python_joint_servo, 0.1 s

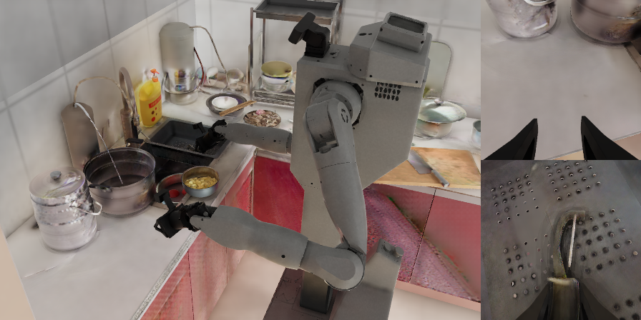R joints -11 -5 2 80 -34 -44 -29, 690 -264 149, 64 -11 -76, -32 -94 -14, 25. L joints -31 36 32 -121 29 45 27, 446 476 373, 79 -20 -58, -25 -97 -1, 37. Camera -241 1476 1434, 31 -76 -56, -93 -38 0
right.servo_j([-0.196, -0.093, 0.035, 1.392, -0.600, -0.776, -0.498])
right.gripper.move(0.025)
left.servo_j([-0.538, 0.627, 0.557, -2.104, 0.509, 0.783, 0.470])
left.gripper.move(0.037)

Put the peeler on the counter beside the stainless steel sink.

right.servo_j([-0.202, -0.107, 0.024, 1.471, -0.613, -0.840, -0.501])
right.gripper.move(0.000)
left.gripper.move(0.038)
